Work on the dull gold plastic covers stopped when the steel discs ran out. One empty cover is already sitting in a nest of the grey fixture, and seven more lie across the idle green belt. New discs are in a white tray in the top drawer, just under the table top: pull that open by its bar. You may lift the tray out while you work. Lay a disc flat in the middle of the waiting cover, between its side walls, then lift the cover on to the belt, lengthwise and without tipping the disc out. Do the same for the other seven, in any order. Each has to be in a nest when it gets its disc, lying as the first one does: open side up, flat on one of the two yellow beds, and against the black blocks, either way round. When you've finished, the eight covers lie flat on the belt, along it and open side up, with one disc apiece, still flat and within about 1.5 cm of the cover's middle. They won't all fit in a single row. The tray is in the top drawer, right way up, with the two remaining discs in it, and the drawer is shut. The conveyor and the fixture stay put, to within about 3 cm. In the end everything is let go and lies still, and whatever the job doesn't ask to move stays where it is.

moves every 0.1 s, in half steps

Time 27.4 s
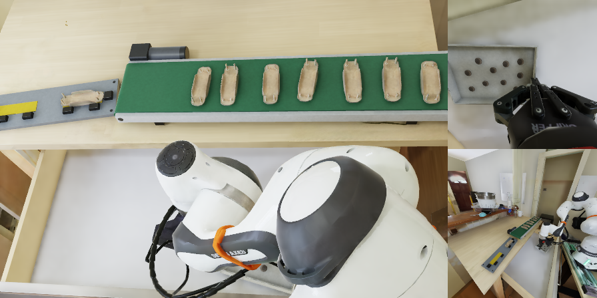C559 R452758347499600502406498533004e518619284

R375492502497490496497
R377492507497490496497
R378492515497490496497
R379494517497490496497
R376494518497490496497
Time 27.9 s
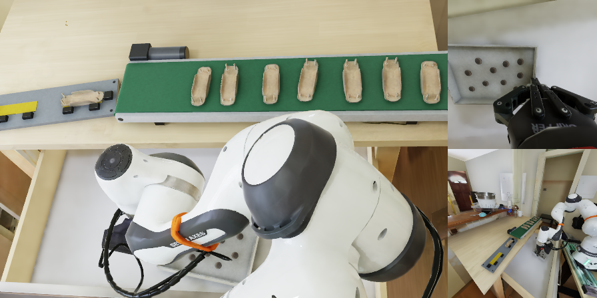C559 R426758348499600502403498525004e510624301

R375494515496490498497
R373492515496490498497
R373492515495490497497
R373492515495490497497
R372492516495490497497
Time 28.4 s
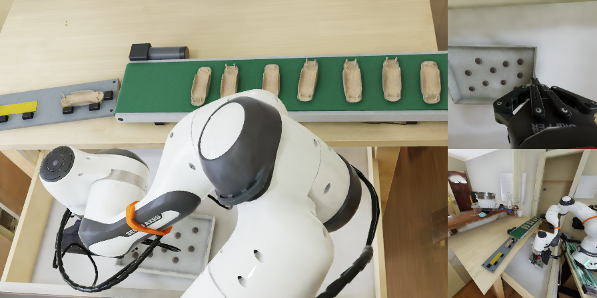C559 R397758350498600502401498516004e495632317

R372492516495492496497
R372492516495492496497
R391500514495492496497
R412508513495494497497
R451514510495498497497
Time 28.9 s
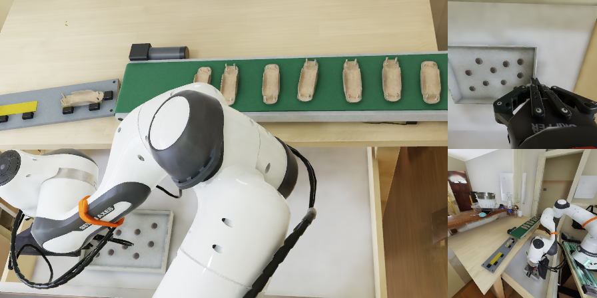C559 R374759352499600503400499509004e479639327

R483520507493500497497
R505514507493502497497
R510506507494502499497
R511500505
R511500505
R511500505
R511500505
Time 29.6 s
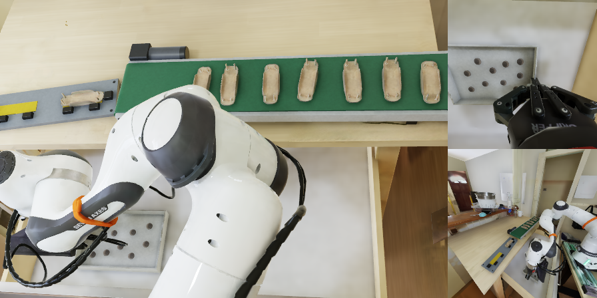C559 R372761353499600502401499510004e476641329

R512500503
R511500501
R510500498
R508500497
R506500496
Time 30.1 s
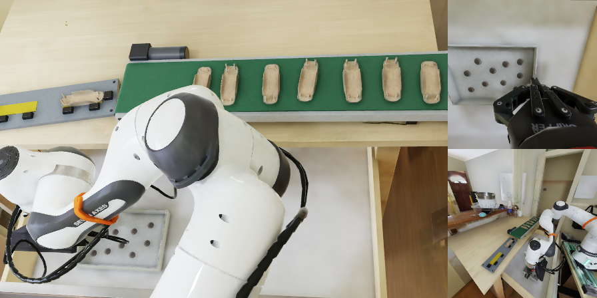C559 R373761353499600500401499511004e477642329

R506500496
R504500497
R504500497
R502500496
hold
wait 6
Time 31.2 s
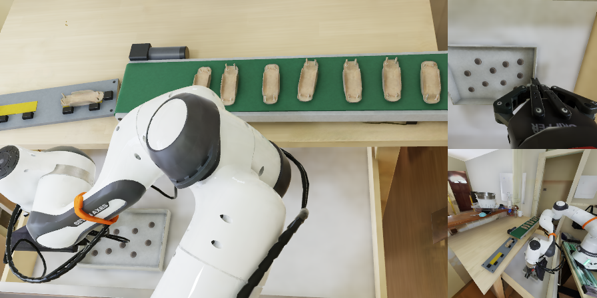C559 R373761353500600500401500510004e477642329

R501500498500500500521
R501500498500500500521
R499500497500500500519
R491496500501500503510
R489494504
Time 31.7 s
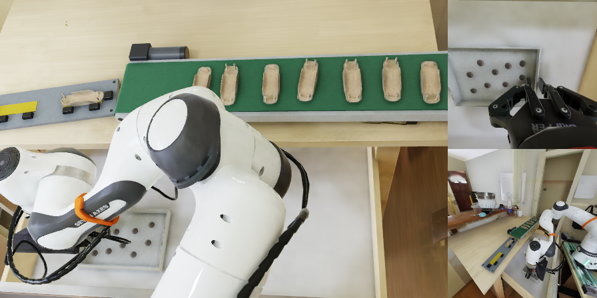C559 R374762352501600499401501510025e477642329

R491494505
R491494505
R491494505
R491494505
R494496504
R496498503
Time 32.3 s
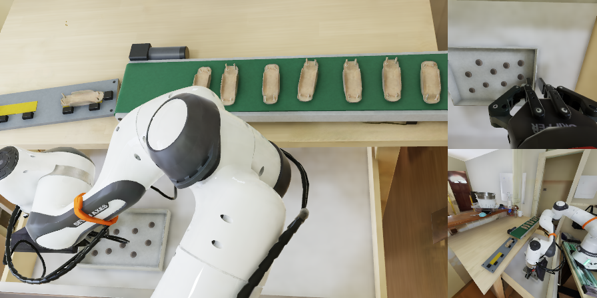C559 R373762352500600499400500510025e477642329

R498482504
R501464503
R510450503501486498500
R523442502501474498500
R548456501503438495507
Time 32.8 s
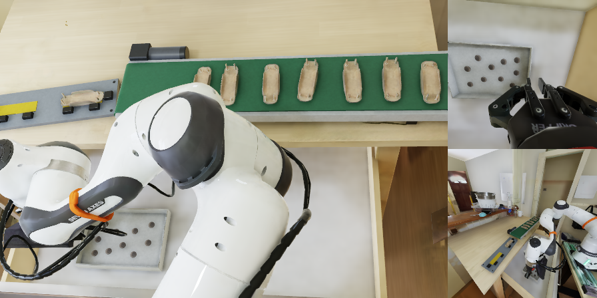C559 R371756353497600499400497505025e478641328

R568470502503410493507
R580486499502390492505
R583492498501382494500
R579494498501378494500
R576492499503376495500
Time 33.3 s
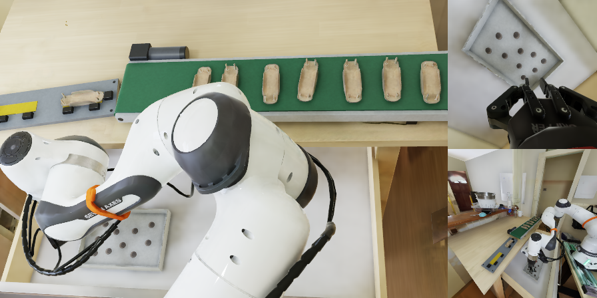C559 R382754354497600499422497437032e487638324

R567500499503388495500
R562506501504398495500
R545524499504430495500
R533542500504458495500
R525548499506478496500
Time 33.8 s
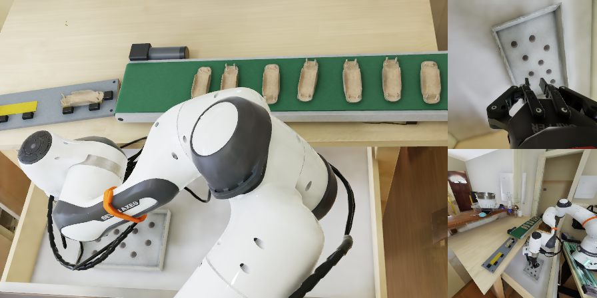C559 R390757354499600498460498408032e492638321

R518546495505486498500
R508532497504492500500
R503518499504494500500
R498510504504494502500
R496508505504494502500
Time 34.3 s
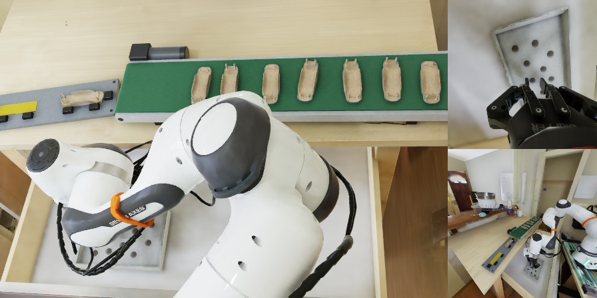C559 R392761353500600498463498407032e492639321

R497508505504496502500
R497508505
R498508504
R497506501
R498504499
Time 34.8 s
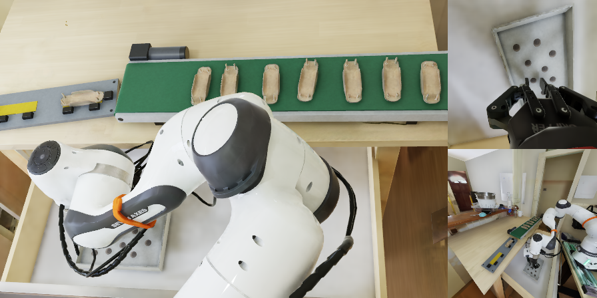C559 R392762353500600500464500407032e492640322

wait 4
R501502503
R501504503
R501508503
R501512503
R499514502
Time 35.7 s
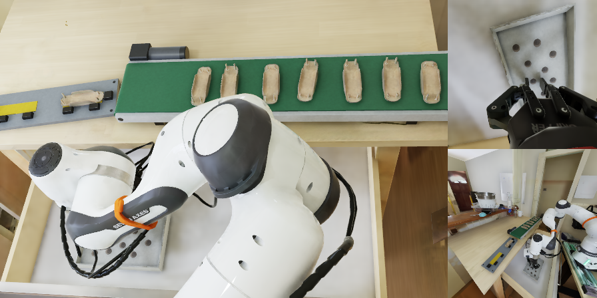C559 R392763353499600500465500406032e492640322

R499514502
R496510503
R497506505
R497504507
R497504507
R497504505
R497504505
R496504503
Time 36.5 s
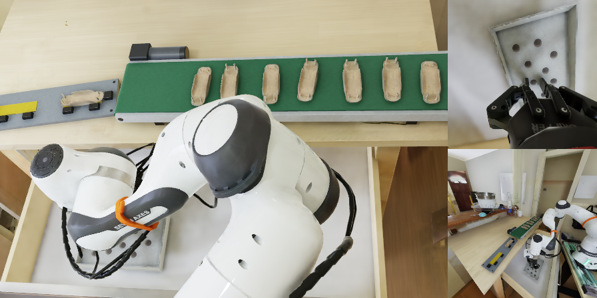C559 R392764353499600500465500406032e492641322

R496504503
R499504502500500500474
R500504500500500500474
R500506500500500500476
R503500499501502498486
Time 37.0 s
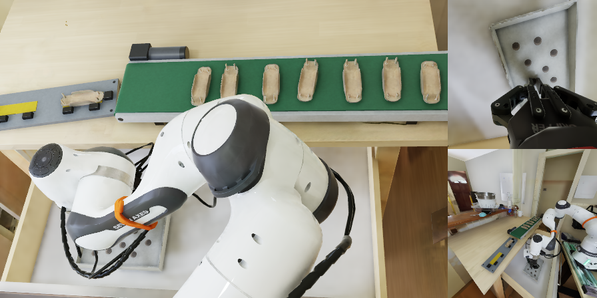C559 R391763353499600500465500406014e492641322

R504500500499502497492
R504500500499502497492
R504500500499502497492
R504500500
R504500500
R505500498
R505500498
R505500498
R505500498
R505500498
R505500498
R505500498
R505500498
R505500498
R505500498
R505500498
R505500498
R505500498
R505500498
R505500498
R505480498
R505458498
R504402497
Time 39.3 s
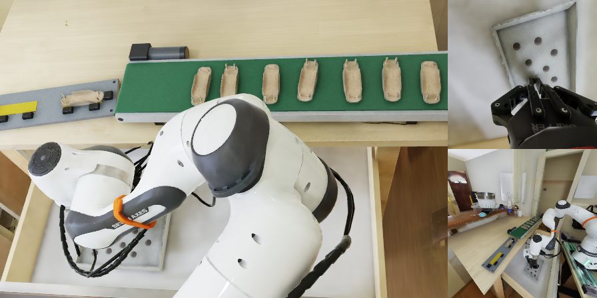C559 R392763354500600500464500407014e492641322

R502350496
R504306500501504498490
R513288500502508496490
R517288510503524495490
R517294519503540493490
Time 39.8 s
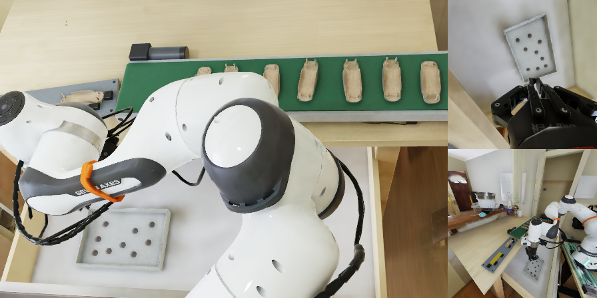C559 R387728359496600498453496412014e495629316

R515308538503558490490
R511316556503572490490
R508340595501582489490
R507360625501590489490
R504404657501590489490
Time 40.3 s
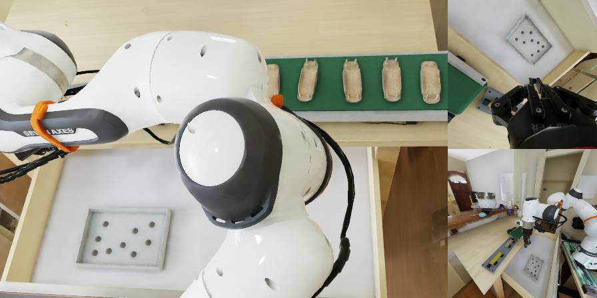C559 R387698375496600499417496445014e490616313

R499436677501588489490
R498470681500582491490
R499490679497576492490
R499518637499558493490
R500540598498542495490
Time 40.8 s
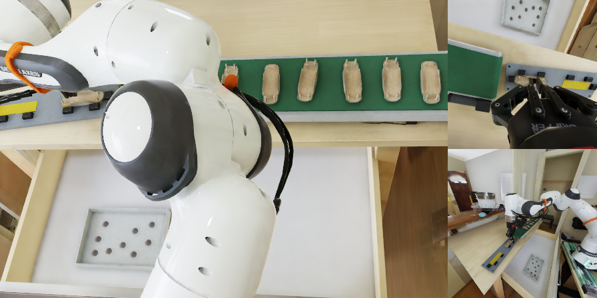C559 R387696407499600502401499490014e473617321

R499546548497524496490
R499546521496512498490
R502528510
R503508508
R503496508
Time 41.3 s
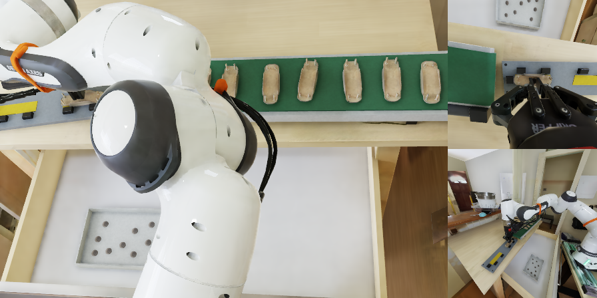C559 R386705410500600498400500497014e468622325

R501490507
R502490505
R502490505
R502490505
R501490503
R502492501
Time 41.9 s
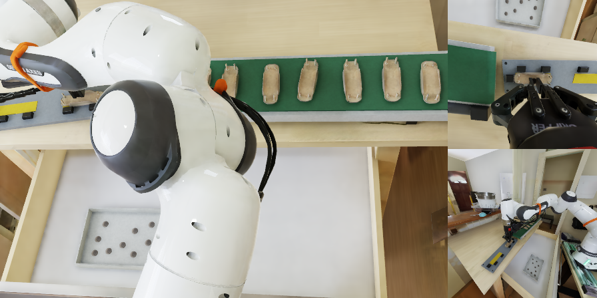C559 R386704411500600499400500497014e468622325

R502494501
R503496499
R503496499
hold
hold
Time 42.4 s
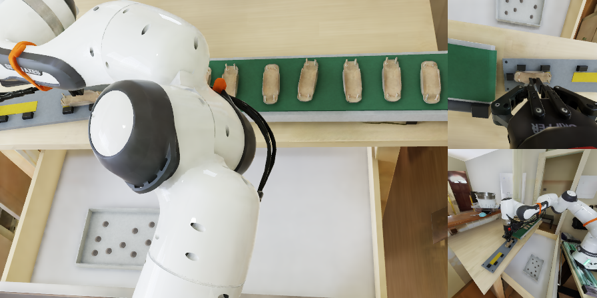C559 R386703412500600500400500497014e468621324

R502502496
R502504496
R502504496
R502504496
R502502496
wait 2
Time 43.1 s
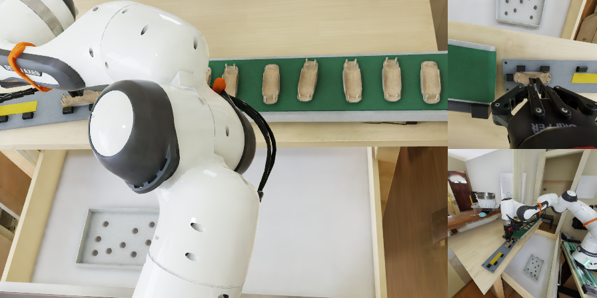C559 R386703411500600500400500497014e468621324

hold
hold
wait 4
R498512499500502500490
R498522499499504502490
R498528499
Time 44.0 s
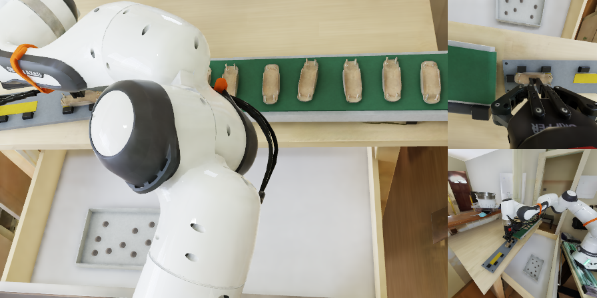C559 R387705411500600500400500498014e468621324

R497530501
R496522500
R493514501
R491508500
R490506502
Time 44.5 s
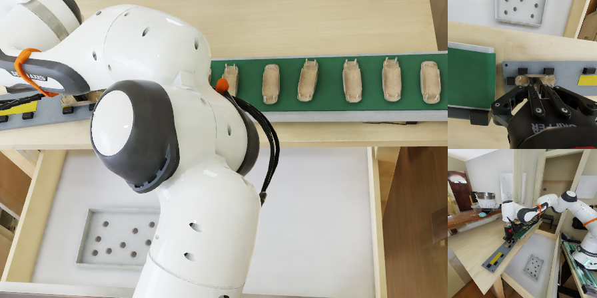C559 R387707411501600500400501499014e468621324

R492506503
R492506503
R492506503
R492506503
R493504501
R493502501
R493500501
R495496502
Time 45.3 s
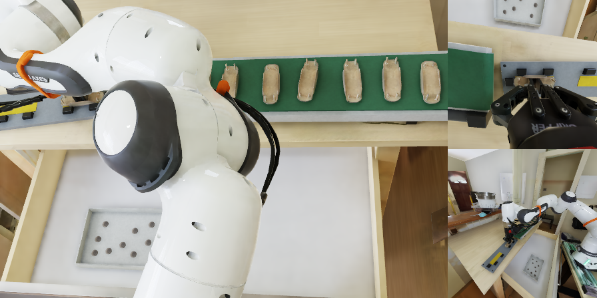C559 R387708411500600500400500499014e469622325

R496496503
R501496503
R501498503
hold
hold
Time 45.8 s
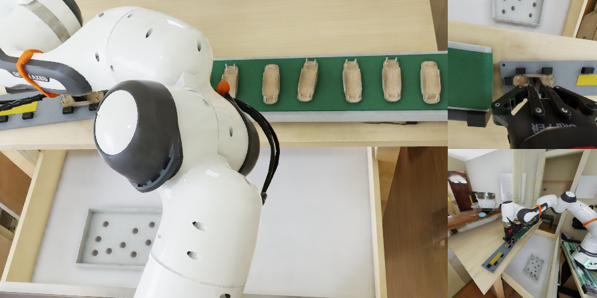C559 R386708411499600500400499499014e469622325

hold
hold
R501500498499500497514
R503500499499500497509
R503500499499500497509
R505500498
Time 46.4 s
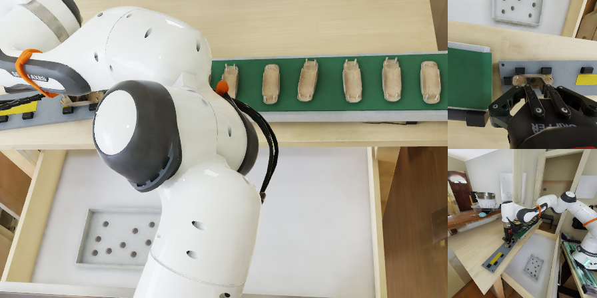C559 R386708411499600500400499499024e468623325

R505500498
R504500500
hold
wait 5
R502484501
R504468500
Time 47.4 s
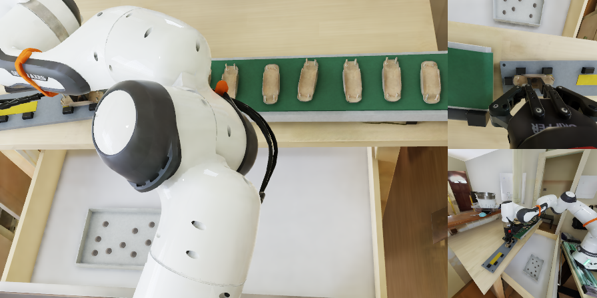C559 R386707411500600500400500500022e468623325

R503458499500496500500
R502452496500492500500
R503460495500464500500
R504470495500436500500
R507480495500408500500
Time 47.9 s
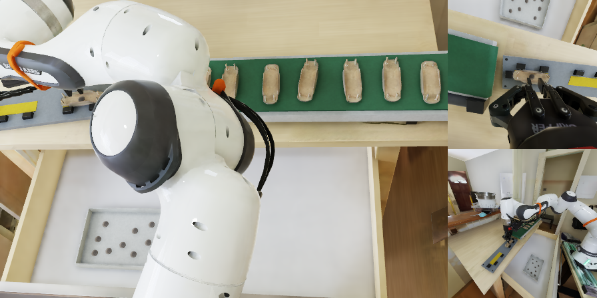C559 R385702411500600500402500482022e468622325

R508488497500390500500
R506492496499382502500
R504496497498378504500
R502500496498376504526
R501502498497376505526
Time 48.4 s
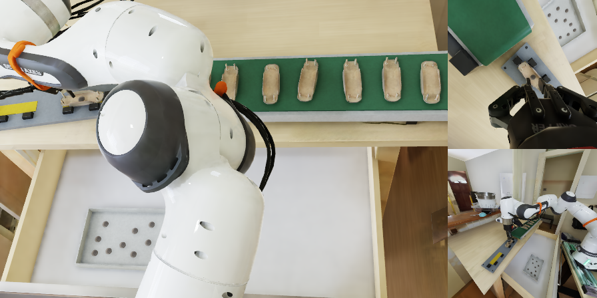C559 R386701411502600501439502421030e468623325

R501502498497382505523
R501500498497388505514
R500498500497412505505
R498496499497432505500
R498494499499458506500
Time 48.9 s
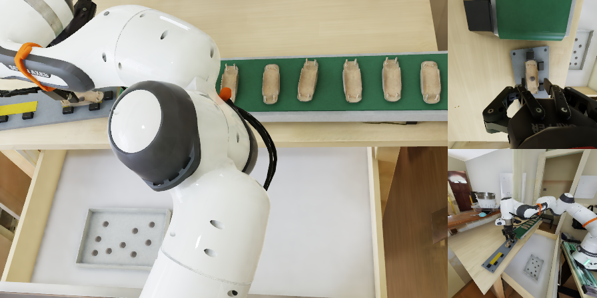C559 R387702411502600500492500400049e470626326

R498492499500474504500
R498492499500486504500
R500492500500490504500
R500492500500492504500
R500494500500492504500
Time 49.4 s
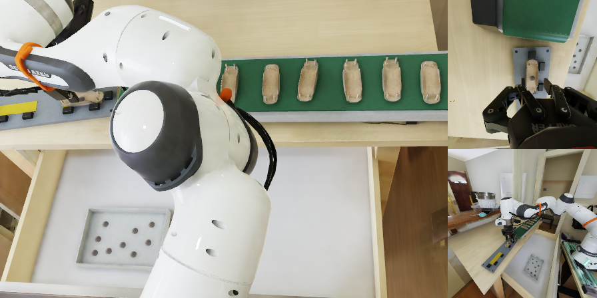C559 R386702411502600500499500400049e470627326

R500494500500494504500
hold
hold
hold
R497502496
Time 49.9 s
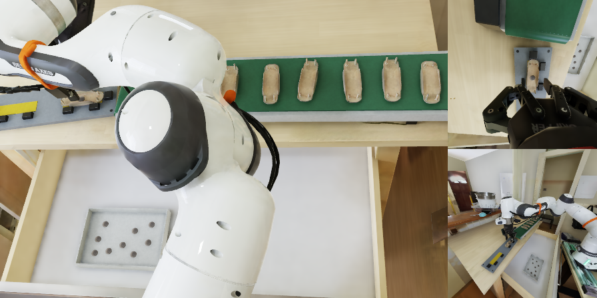C559 R387701411500600500501500400049e471627326

R497502496
hold
hold
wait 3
R502514501
R501528503
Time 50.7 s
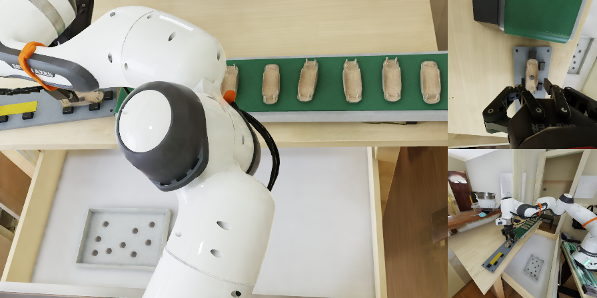C559 R386701411500600500502500400049e471628326

R501538503
R500546504
R497536505
R496524505
R495512506
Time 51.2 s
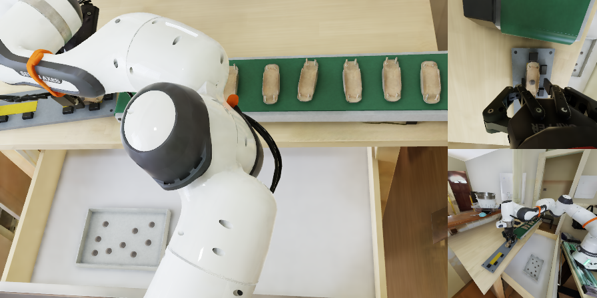C559 R387707410501600499502499400049e472630327

R495506506
R497506507
R497506507
R497506505502504501467
R499504502502504501467
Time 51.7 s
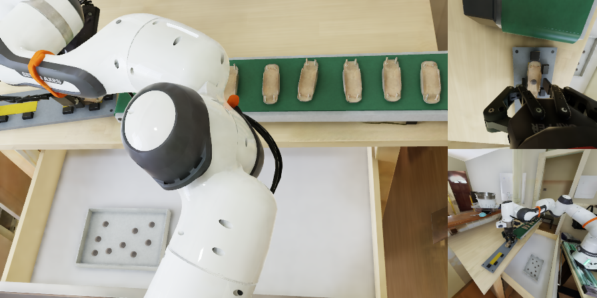C559 R387708411500600500502500400041e472630327

R500502500500502500470
R500500500501502498480
R501498498501502498483
R501498498501500498483
R501498498501500498483
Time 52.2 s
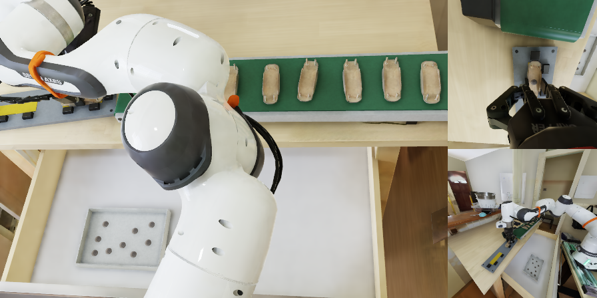C559 R386708411499600500500500400032e472630327

hold
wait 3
R500482504
R497464505
R504416506
R506372505
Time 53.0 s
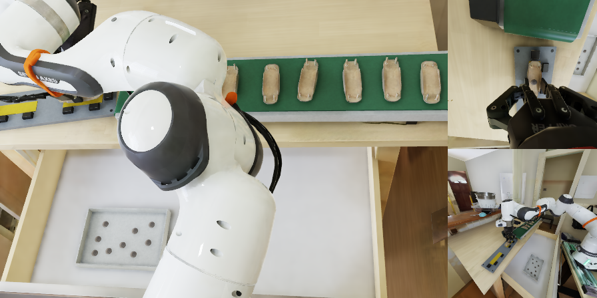C559 R386703412500600502500502400032e472628326

R548368505496504500490
R591380504493508501490
R642424508493510501490
R675464509490510502490
R686496505489508504490
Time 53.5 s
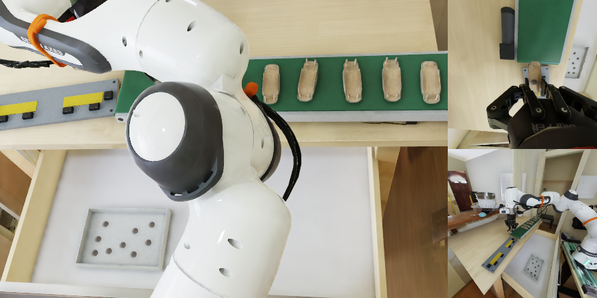C559 R406687417503600504491504400032e479620320

R681512498490508506490
R635536491490504506490
R589554490494502508490
R533556491496496509490
R500556496496494509490
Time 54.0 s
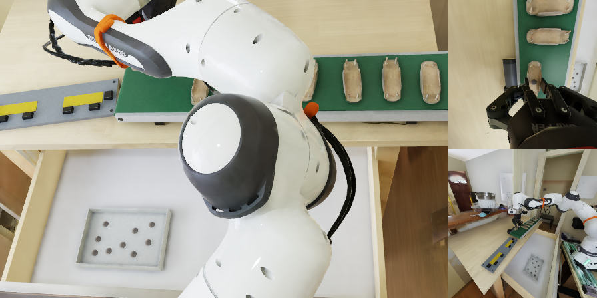C559 R432693417503600501484501401032e492621314

R485534499498492508490
R485516504499492506490
R488502507501494507490
R489496508501494507490
R491496509499496506490
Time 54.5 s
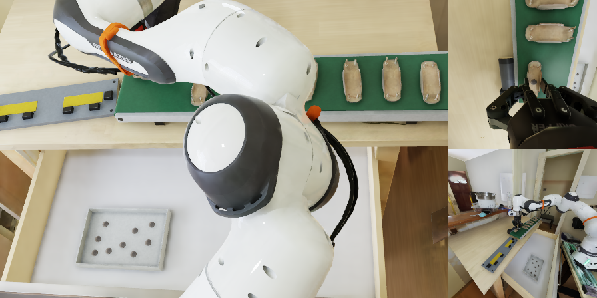C559 R431698416503600500485500401032e493622315

R492496507499496506490
R492502507499496506490
R494508508499496506490
R497512507
R497514507
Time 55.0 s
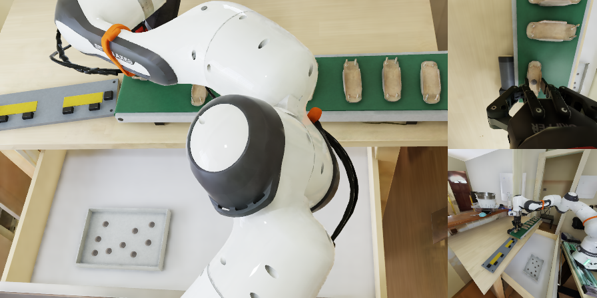C559 R430699416501600500487500401032e494623315

R497510505
R499506506
R500502504
R500500504
R502500505
R502500505
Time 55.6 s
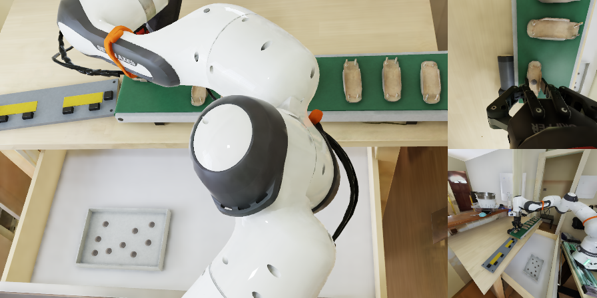C559 R430700416500600500487500401032e494624315

R502500505
R500500504
hold
hold
hold
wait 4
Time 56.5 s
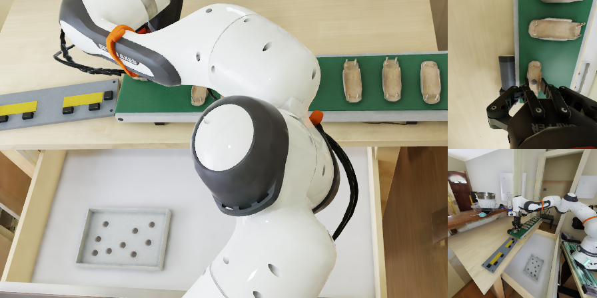C559 R430701417500600500488500401032e494625315

hold
hold
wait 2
R501500498500500500515
R501500498500500500515
R501500498500500500515
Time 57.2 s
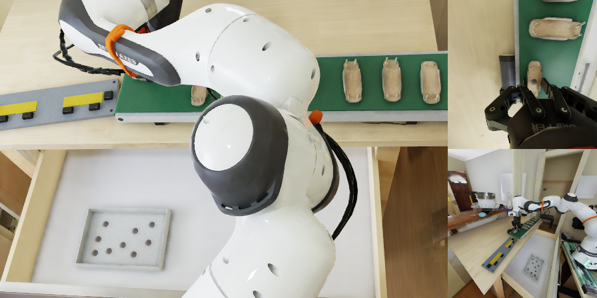C559 R430700417499600500488500401044e494625316

R501500498500500500508
hold
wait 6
R503480499
R503462499
R509442495500510500500
